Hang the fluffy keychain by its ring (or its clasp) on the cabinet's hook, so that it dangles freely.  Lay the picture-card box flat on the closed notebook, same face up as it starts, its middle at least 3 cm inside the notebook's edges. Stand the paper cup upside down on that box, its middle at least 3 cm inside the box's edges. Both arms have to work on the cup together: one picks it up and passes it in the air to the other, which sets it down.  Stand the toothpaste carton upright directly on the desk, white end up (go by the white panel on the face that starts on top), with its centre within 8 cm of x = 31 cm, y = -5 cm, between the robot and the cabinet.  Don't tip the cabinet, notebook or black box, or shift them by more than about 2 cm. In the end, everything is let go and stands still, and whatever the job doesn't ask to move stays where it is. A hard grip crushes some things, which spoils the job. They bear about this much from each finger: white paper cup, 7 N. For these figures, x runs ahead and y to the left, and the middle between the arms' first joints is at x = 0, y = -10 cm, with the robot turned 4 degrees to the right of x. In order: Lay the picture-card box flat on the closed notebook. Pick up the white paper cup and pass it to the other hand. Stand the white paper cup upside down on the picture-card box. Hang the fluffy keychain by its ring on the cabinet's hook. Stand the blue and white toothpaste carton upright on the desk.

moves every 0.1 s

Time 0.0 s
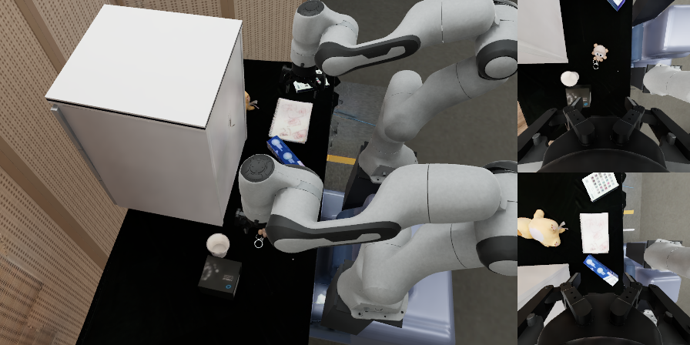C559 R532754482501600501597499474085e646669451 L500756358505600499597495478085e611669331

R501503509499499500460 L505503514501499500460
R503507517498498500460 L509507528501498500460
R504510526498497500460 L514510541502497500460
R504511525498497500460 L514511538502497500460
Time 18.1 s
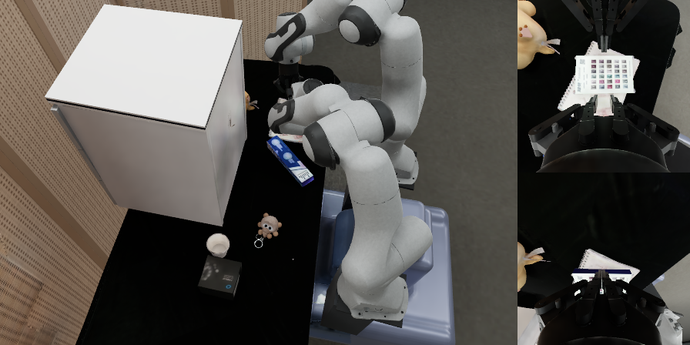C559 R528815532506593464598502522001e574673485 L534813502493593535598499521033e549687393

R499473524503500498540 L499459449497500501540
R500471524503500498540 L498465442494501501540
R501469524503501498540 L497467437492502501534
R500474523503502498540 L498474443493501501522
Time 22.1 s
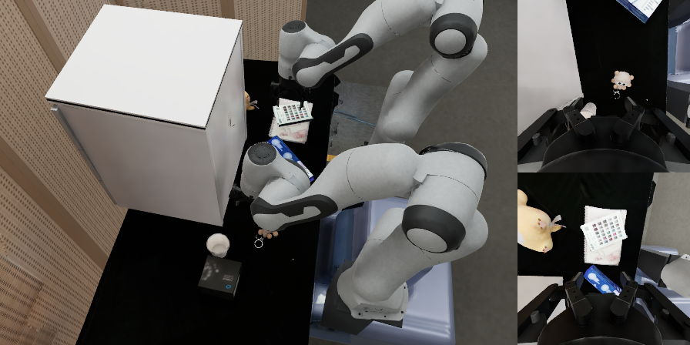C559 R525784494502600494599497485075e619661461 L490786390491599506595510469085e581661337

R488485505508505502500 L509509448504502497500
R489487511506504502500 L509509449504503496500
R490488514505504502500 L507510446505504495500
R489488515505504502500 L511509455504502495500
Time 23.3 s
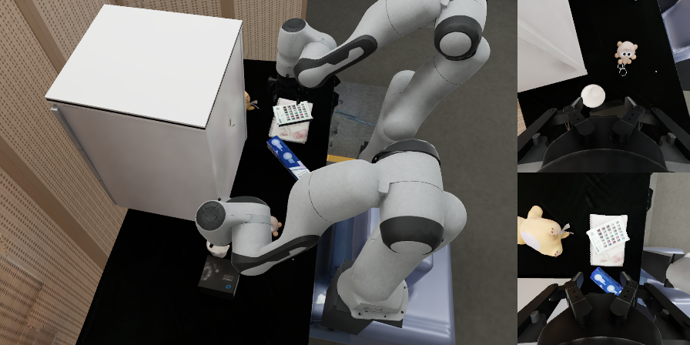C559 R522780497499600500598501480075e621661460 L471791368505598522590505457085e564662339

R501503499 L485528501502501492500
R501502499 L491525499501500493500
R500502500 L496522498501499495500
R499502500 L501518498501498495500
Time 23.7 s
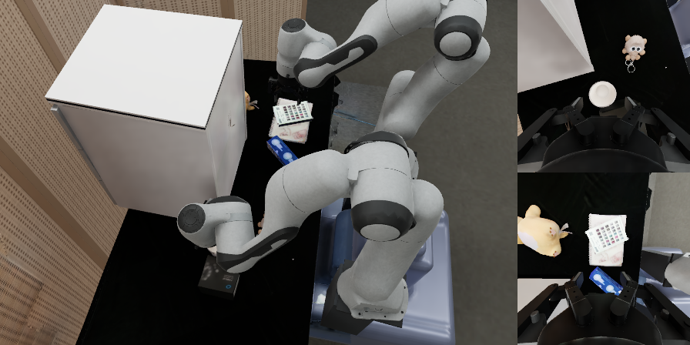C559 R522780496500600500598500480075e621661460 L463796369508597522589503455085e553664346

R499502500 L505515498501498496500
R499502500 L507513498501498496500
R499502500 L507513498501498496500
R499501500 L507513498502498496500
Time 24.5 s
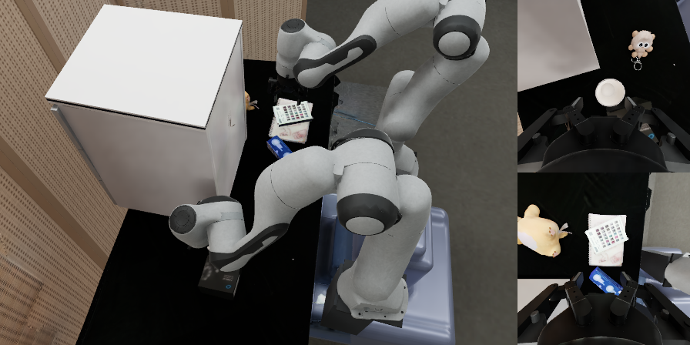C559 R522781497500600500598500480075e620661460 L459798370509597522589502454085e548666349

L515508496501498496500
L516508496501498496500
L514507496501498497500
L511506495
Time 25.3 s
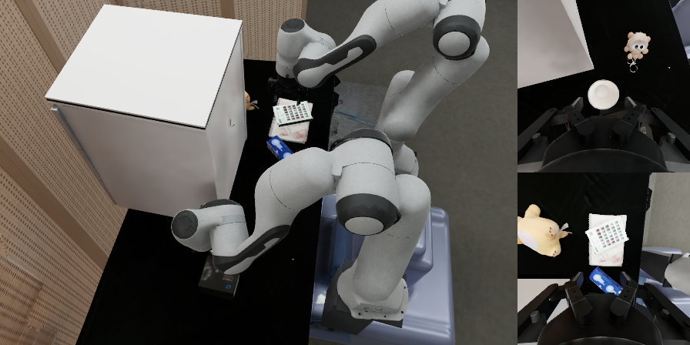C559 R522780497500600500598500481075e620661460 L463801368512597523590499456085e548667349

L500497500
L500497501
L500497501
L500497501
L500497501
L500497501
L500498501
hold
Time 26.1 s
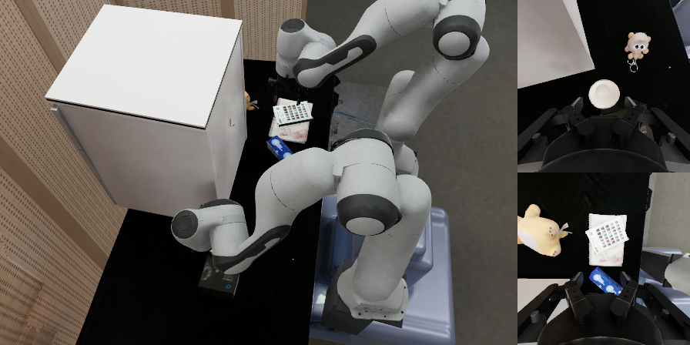C559 R522780496500600500598500481075e620661460 L462800369511597523590500456085e548666349

hold
hold
hold
hold
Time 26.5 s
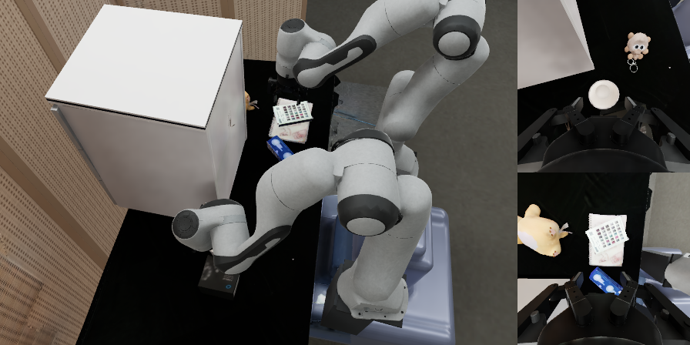C559 R522780496500600500598500481075e620661460 L463801369511597523590500456085e548666349

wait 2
L501512503
L502521506
L502526506
L501530505
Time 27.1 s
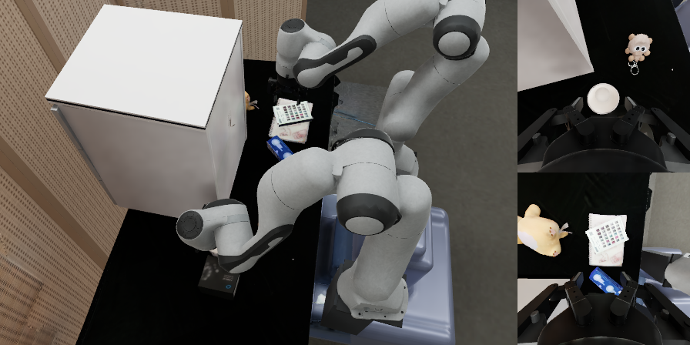C559 R522780496500600500598500481075e620661460 L464803371510596525590502456085e548667350

L499531503
L497530502
L496525501
L495522500
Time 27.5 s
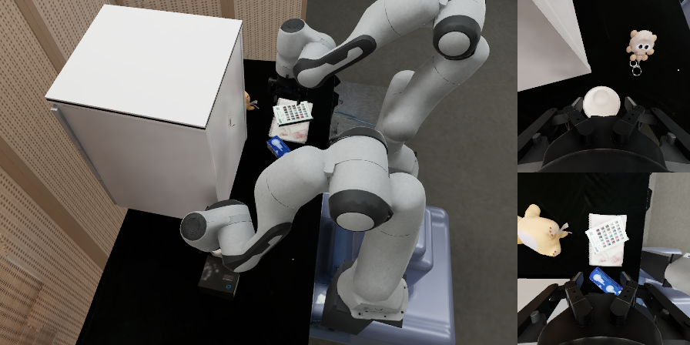C559 R522780496500600500598500481075e620661460 L466808372511596524590501456085e545668352

L494520500
L494519501
L494519501
L494519501
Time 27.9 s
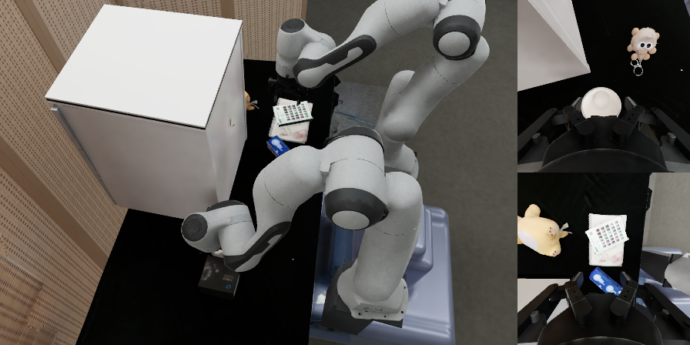C559 R522780496500600500598500481075e620661460 L466811372510596524590501456085e544669353

L495519501
L494517500
L494515500
L493513500
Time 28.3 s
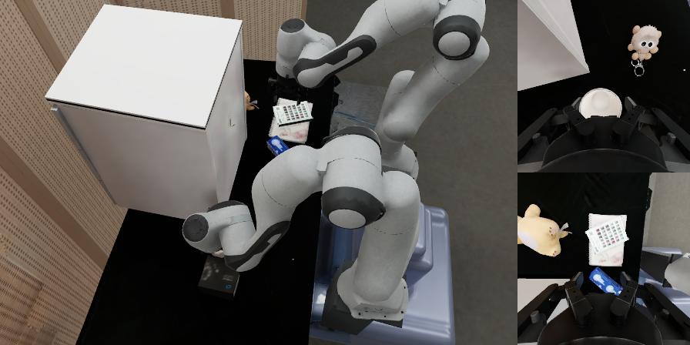C559 R522780496500600500598500481075e620661460 L466813373511596524590501456085e542670354

L493512500
L493511500
L493510500
L493508500
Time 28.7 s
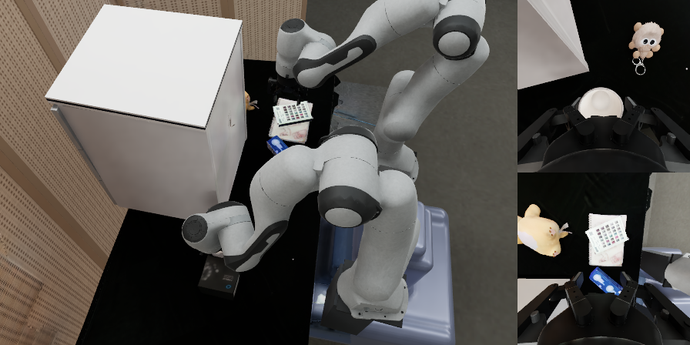C559 R522780496500600500598500481075e620661460 L466815372511597523590500456085e541671355

L494505501
L497501501
hold
L501497500
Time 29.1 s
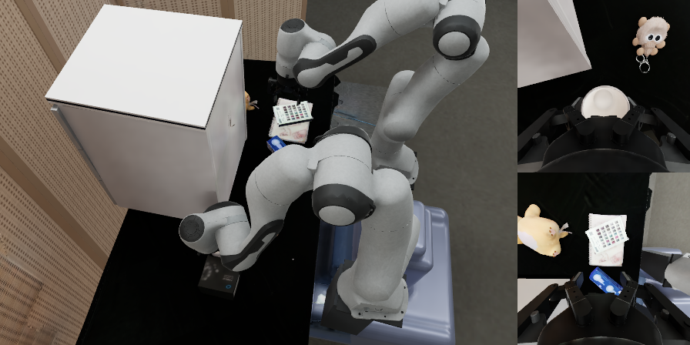C559 R522780496500600500598500481075e620661460 L464816372511597523590500456085e539672356

L502496500
L502497500
L502497500
L502497500
L502497500
L502497500
L502497500
L502497500501500500479
L502497500501500500479
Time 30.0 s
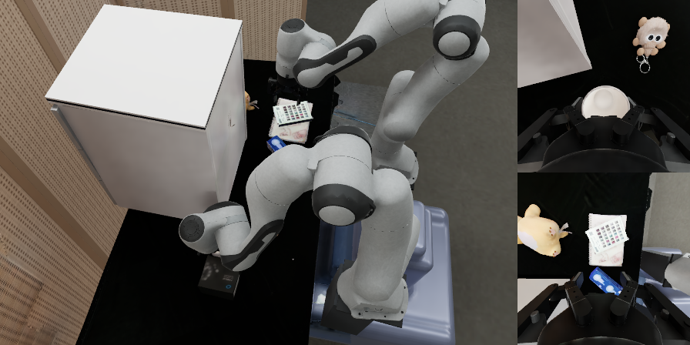C559 R522780496500600500598500481075e620661460 L464816372511597523590500456076e539672356

L503497500500500500479
L503497500500500500494
L503498500
L504499499
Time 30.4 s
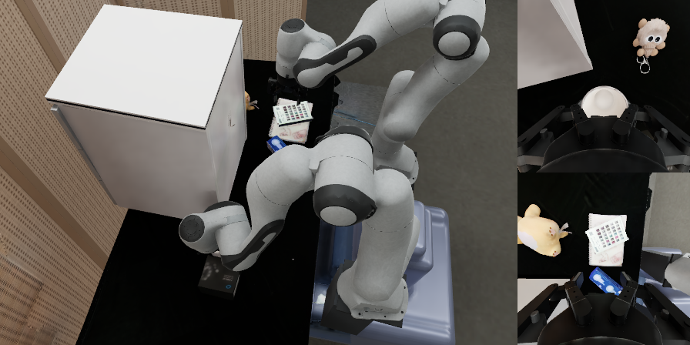C559 R522780496500600500598500481075e620661460 L464815373511597523590501456063e539672356

L504500499
L503500499
hold
hold
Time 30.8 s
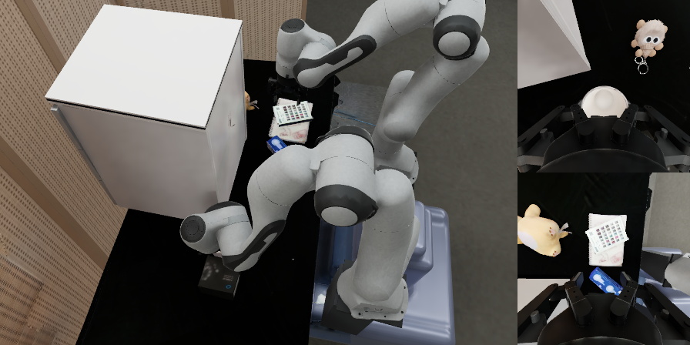C559 R522780496500600500598500481075e620661460 L465815373511597523590500456063e540671355

hold
L499489500
L499478500
L509467498502499497500
L518460497505498495500
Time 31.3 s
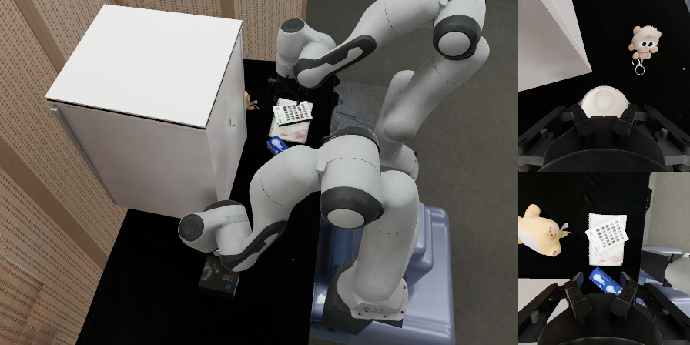C559 R522780496500600499598500481075e620661460 L465810373513596525590500455063e543669353

L522462496506497494500
R498498490498500501500 L528463499509496493500
R497495481495500501500 L531464503512495491500
R497494480494499501500 L525472504510495492500
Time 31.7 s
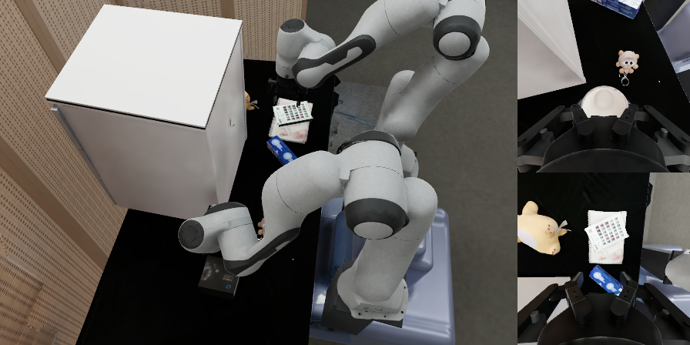C559 R522781494500600497598499479075e620661460 L473799373519591535590498457063e551665346

R496491474493499502500 L522475510514493491500
R495487470492498502500 L521476518517492490500
R495484466490498503500 L521478523520491489500
R495482464490498504500 L520479525522492489500
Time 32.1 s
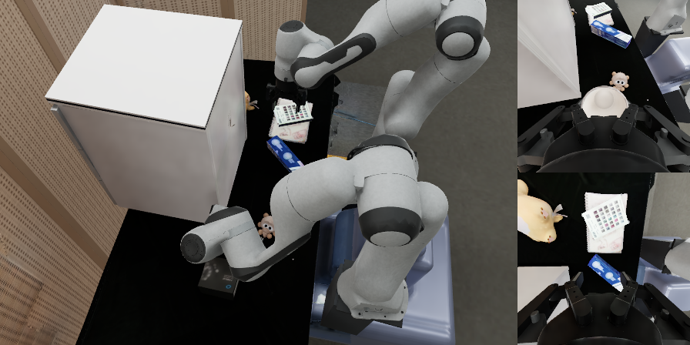C559 R520779485499599488598498479075e621661460 L481791378526581552593494463063e556663342

R495482464490498504500 L519481526523492490500
R496482465489498504500 L518481526523492490500
R496483465489498504500 L518483528523492491500
R496483466489499504500 L518483530523493491500
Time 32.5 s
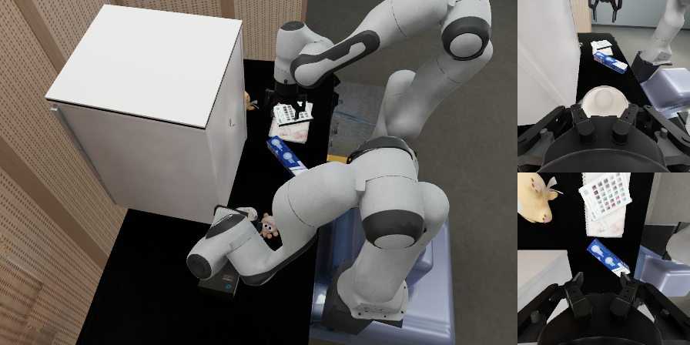C559 R519775474497597477598499480075e624662460 L488785387530562572594491468063e556663341

R496484466489499504500 L518485532524493492500
R496484465489499503500 L518487534524493493500
R497484466489498503500 L518490536524493494500
R497484466489498504500 L518494537524494494500
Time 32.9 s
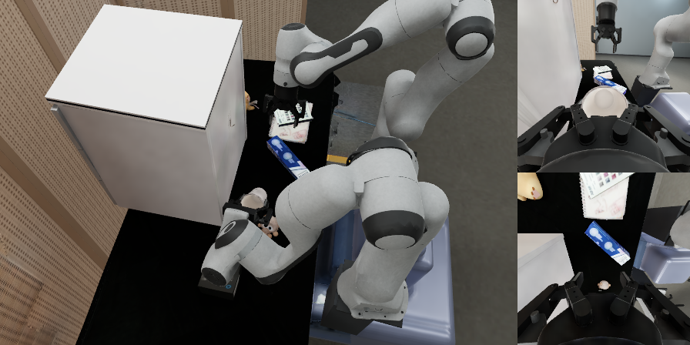C559 R517772463495594466598498479075e626662461 L495777399530539587595492471063e556663341

R497486477492498503500 L511501526516495496500
R498487478492499503500 L510505528516496497500
R497486476491499503500 L510505533517496497500
R498488480493499503500 L507507529515497497500
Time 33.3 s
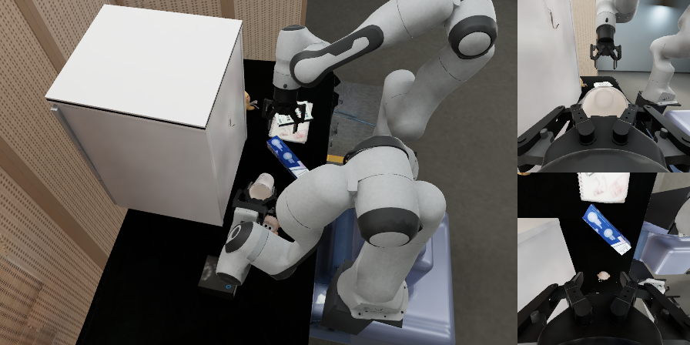C559 R516770455493591459598498480075e627662462 L501774408527520594596495474063e554664343

R498487477492499503500 L510509532515497497500
R497486475491499503500 L511509535517496497500
R498488478493499503500 L508510531515497497500
R499490487495498503500 L510511533515497497500
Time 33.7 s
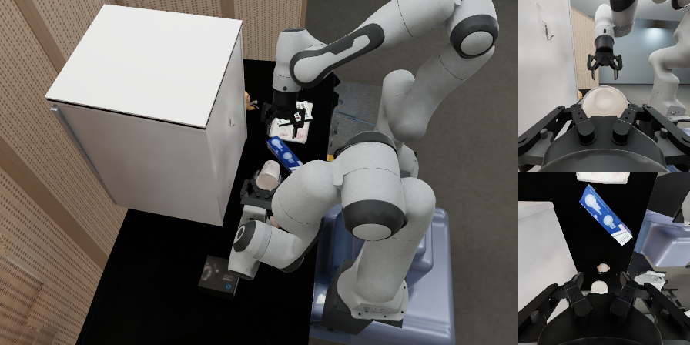C559 R515768449492588453598498480075e628662463 L506771417524503597597497476063e549666347

R500492494497498502500 L509511532515497497500
R500494499498499502500 L509511532514497498500
R501494500 L506513523510497498500
R500494500 L504514520508497498500
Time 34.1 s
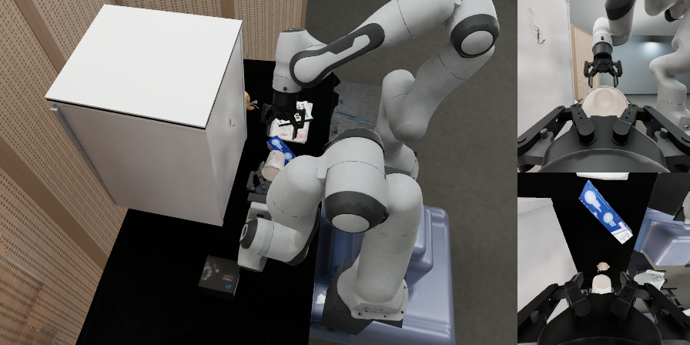C559 R515767448492587452598498480075e628662463 L510770425522488597597499477063e543669352

R501494499 L502512518507497498500
R501495499 L502511517507498498500
R501496499 L503512517507498498500
L502513516506498498500
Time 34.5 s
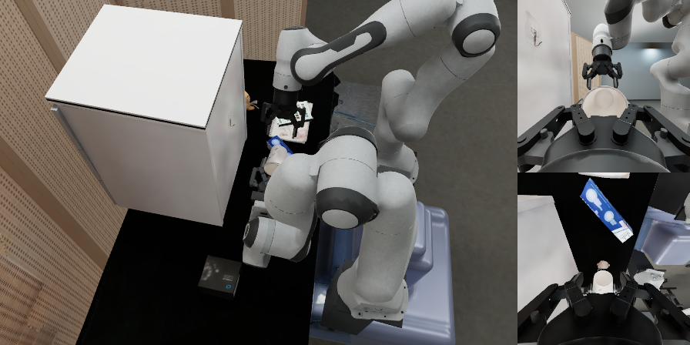C559 R515766448491586451598499481075e629663464 L511769428521481596598500479063e540671354

L501514515505498498500
R501502500 L501514514504498498500
R501503501 L500513514504498499500
R501503501 L500513513504499499500
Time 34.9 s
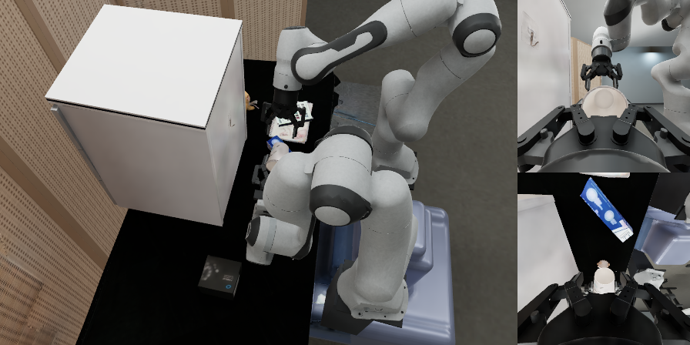C559 R515765447490586450598500481075e629663464 L513769431520476595598501480063e538672356

R501503501 L499514510503499499500
R501503501 L497515508
R501502501 L495515507
L495514507
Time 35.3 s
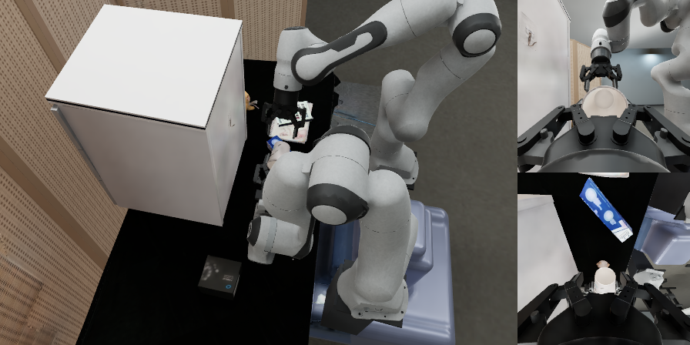C559 R515766447491586450598499481075e629663464 L514769432519474595598501480063e537673357

L495514507
L496514507
L497512505
L498509503
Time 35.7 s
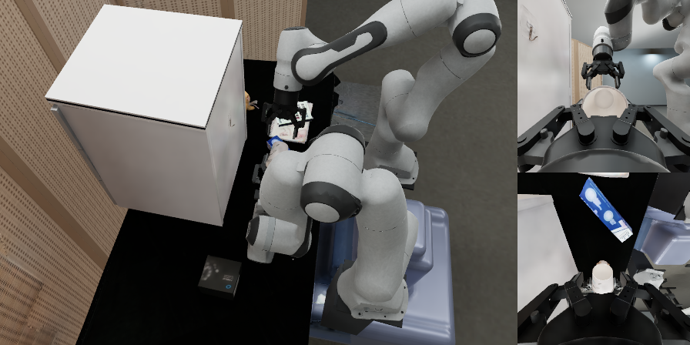C559 R515766447491586450598499481075e629663464 L513772433519474595598501481063e534675359

L499505501
hold
L500497499
L501496499
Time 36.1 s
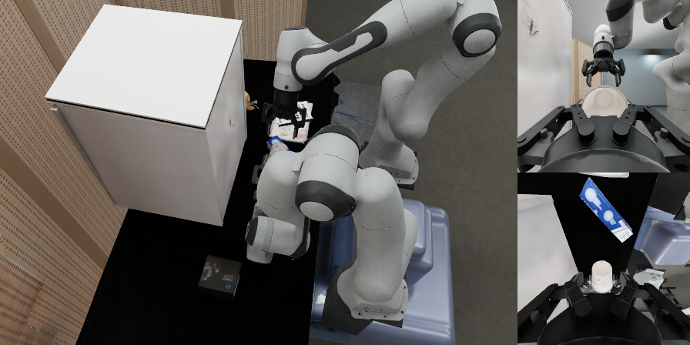C559 R515766447491586450598499481075e629663464 L512774434519474595598500481063e533677360

L501496499
L501496499
L501496499
L501496499
L501496499
L501496499
R499513493 L501496499
R498523487 L501497499
R499524485 L501499498
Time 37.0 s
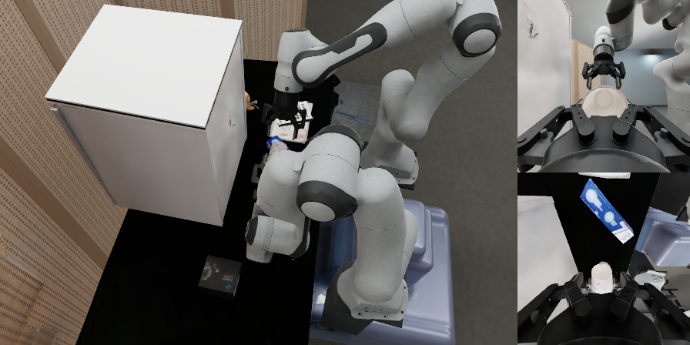C559 R515768447490587451598501480075e629663464 L512772434519473595598501481063e533676360

R497527481 L502500498
R495527481 L501501498
R493526481
R493521485
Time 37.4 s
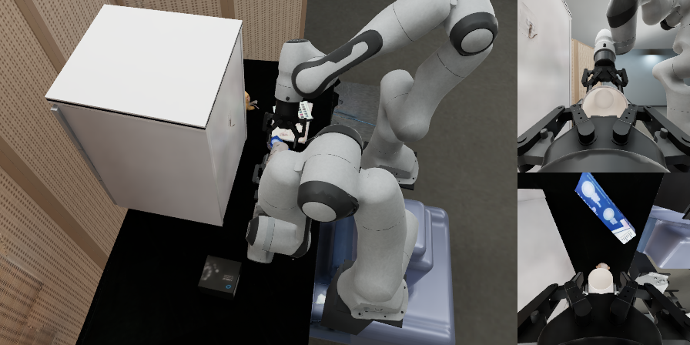C559 R516774443490587451598501481075e626662465 L513772433519473595598501481063e534676360

R493519486
R493516487 L498501499
R493515488
R494515488
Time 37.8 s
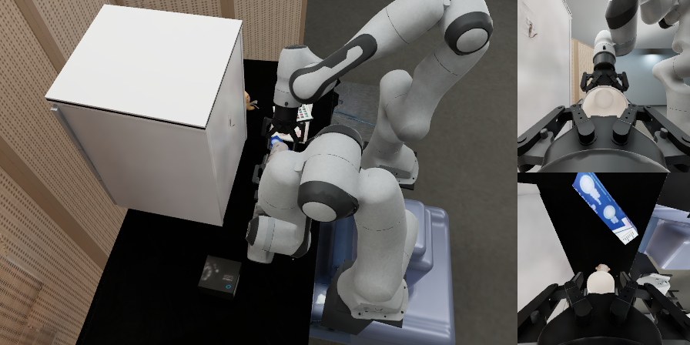C559 R515778442490587451598501481075e622661464 L513773433519474595598501481063e534676360

R494513489
R495513488
R494513488
R495513488
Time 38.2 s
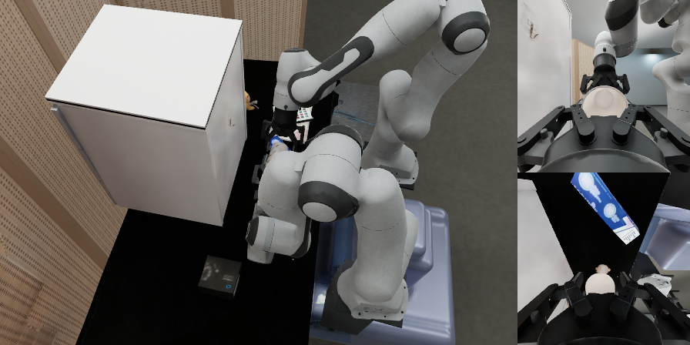C559 R515780441490587451598501481075e620661464 L512773433518474595598501481063e534676359

R495511490
R495509491
R495507492
R495506492
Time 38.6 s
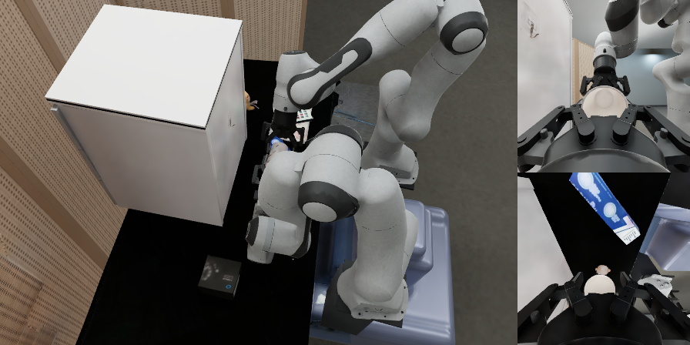C559 R515781440490587451598500481075e619661464 L512773433518474595598500481063e534676359

R495506492
R496506493
R496504496
R496502498
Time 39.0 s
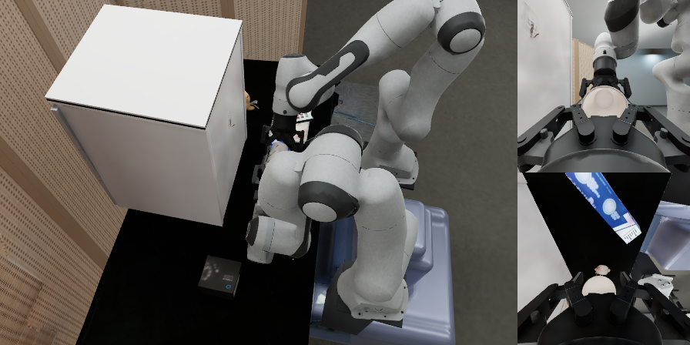C559 R515783438491587451598499481075e617661464 L512773433518474595598500481063e534676359

R496499500
R497497500
R498497500
R500498500
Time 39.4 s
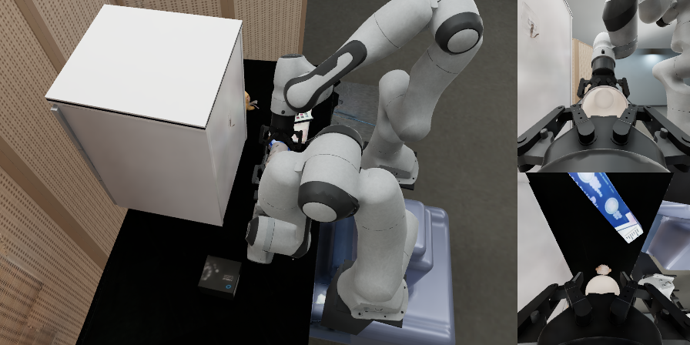C559 R513783438491587451598500481075e616661464 L512773433518474595598500481063e534676359

hold
R502499500
R502499500
R502499500
R502499500
R502499500
R502499500
R502499500
R502499500
R502498500500500500490
R502496500500500500490
R502496500500500500475
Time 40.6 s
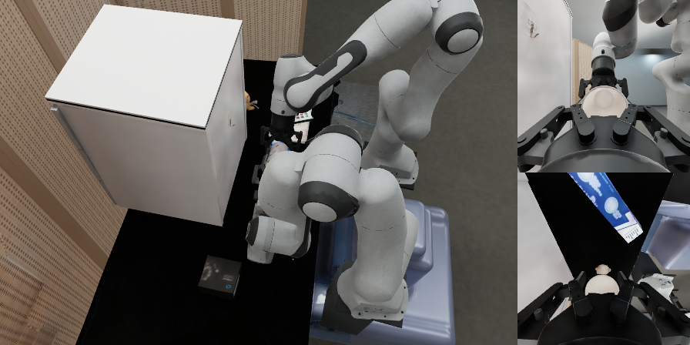C559 R513783438491587451598499481064e616661464 L512773433518474595598500481063e534676359

R501496500500500500484
R501495501500500501486
R501495501
R500495501
R500495501
R500496501
R500496501
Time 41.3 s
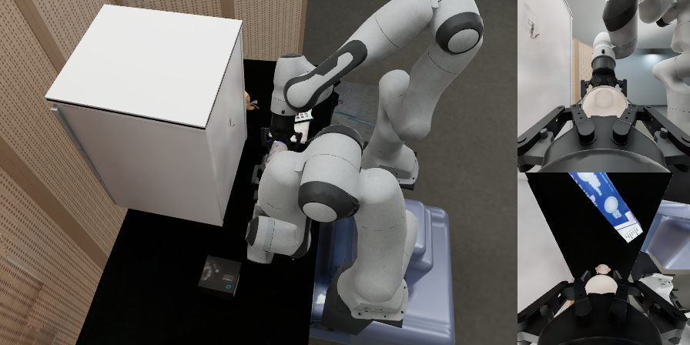C559 R513782438491586451598499481049e616661464 L512772433518474595598500481063e534676359

R501497501
R501498501
R502499501 L502501501500500499522
R502501501 L502501501500500500522
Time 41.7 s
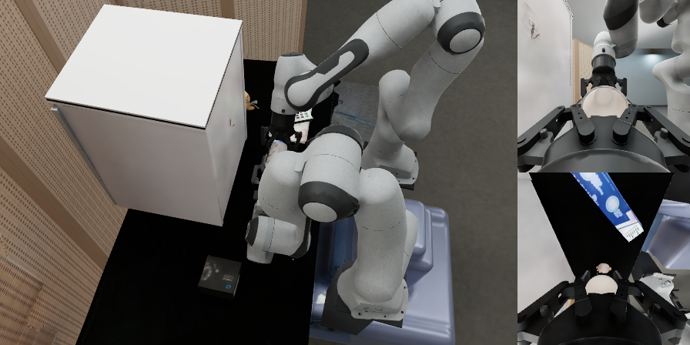C559 R513781438490586450598501481049e617661464 L512772433518474595598500481070e534676359

R503502501 L502501501500500500521
R503502501 L501501500500500500509
R503502501
R502502501
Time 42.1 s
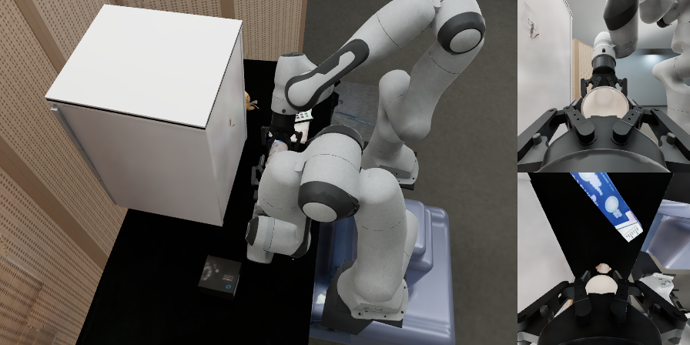C559 R513781438490586450598500481049e617661464 L512772433518474595598500481085e534676359

hold
hold
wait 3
L498501485
L495501471
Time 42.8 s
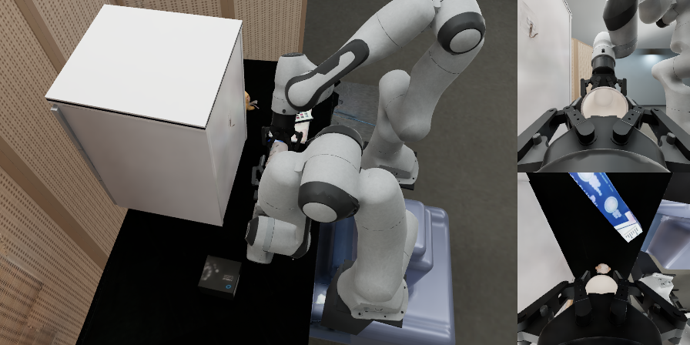C559 R514782438490586450598500481049e617661464 L513773432520475595598500480085e534676359

L491500457
L490499461
R503499515502500499500 L490498467497499502460
R506499530503501499500 L493498476493500504460
